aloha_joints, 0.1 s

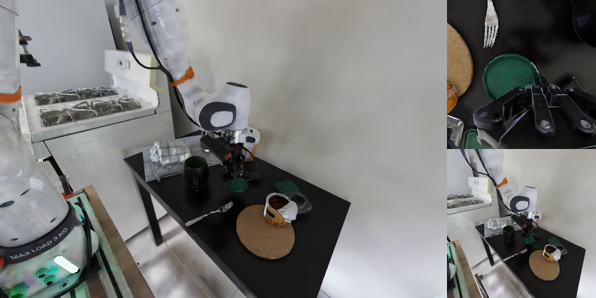R joints 4 20 -14 -133 9 153 -6, 509 -100 63, -1 -2 -100, 20 98 -2, 3. Camera 107 -432 510, 62 58 -53, 70 -71 3
[0.071, 0.357, -0.244, -2.324, 0.152, 2.671, -0.099, 0.03]

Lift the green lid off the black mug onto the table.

[0.034, 0.475, -0.196, -2.263, 0.211, 2.728, -0.128, 0.00]
